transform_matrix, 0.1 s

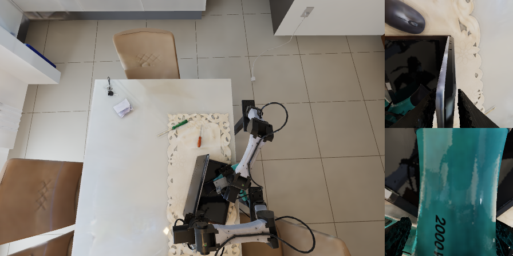R 165 114 51, 5 -6 -100, 47 -88 7, 93. L 365 290 212, 15 -6 -99, 95 -25 16, 28. Camera 362 95 1143, 0 -24 -97, -100 0 0
right matrix: 0.884 0.465 0.049 0.165 0.468 -0.882 -0.056 0.114 0.017 0.072 -0.997 0.051; gripper: 0.093
left matrix: 0.255 0.954 0.154 0.365 0.967 -0.250 -0.055 0.290 -0.014 0.163 -0.986 0.212; gripper: 0.028

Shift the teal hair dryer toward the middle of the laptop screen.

right matrix: 0.883 0.466 0.056 0.167 0.468 -0.881 -0.061 0.113 0.020 0.080 -0.997 0.051; gripper: 0.094
left matrix: 0.256 0.954 0.157 0.364 0.967 -0.250 -0.057 0.290 -0.015 0.167 -0.986 0.213
